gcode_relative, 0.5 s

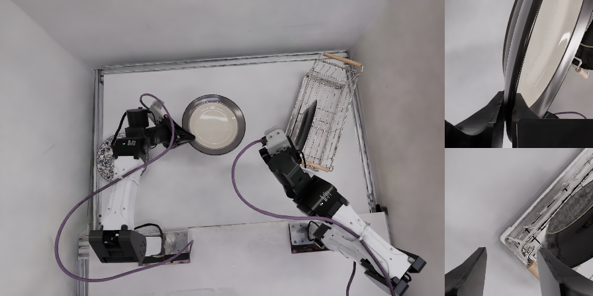R 305 -128 293, 76 7 -65, 34 -89 31, 41. L 383 153 227, 33 -70 -64, 26 -58 77, 6. Camera 194 55 1031, 17 -1 -98, -7 -100 0

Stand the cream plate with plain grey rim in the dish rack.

T1 G91 G1 X-11.3 Y60.6 Z-4.0 A-17.1 B-4.8 C15.9 S41.9
T2 G91 G1 X-2.4 Y-2.7 Z9.5 A0.2 B-1.3 C0.0 S0.0
